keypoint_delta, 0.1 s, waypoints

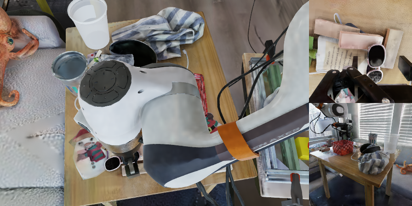R -68 609 160, 0 100 -1, 26 -1 -96, 68. Camera 660, -1 89 45, 100 1 0

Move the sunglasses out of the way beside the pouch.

R498512499502500497500500506
